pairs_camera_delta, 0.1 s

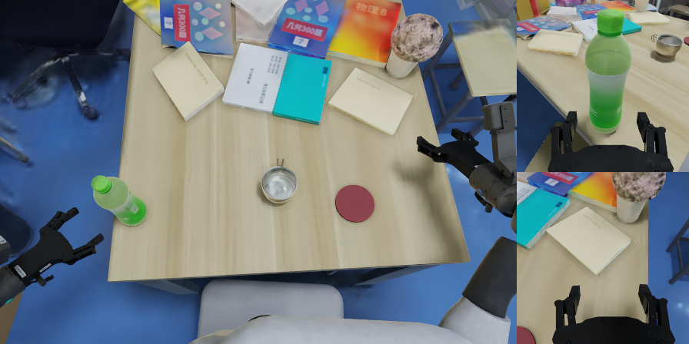R 384 -74 771, -18 -55 82, 97 -22 7, 72. L -345 107 721, 65 -57 51, 74 63 -24, 72. Camera 831, 0 -37 -93

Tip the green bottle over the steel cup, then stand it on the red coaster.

L: position x=+9 y=-7 z=+5 rotation rx=+0.1 ry=+0.1 rz=-0.1
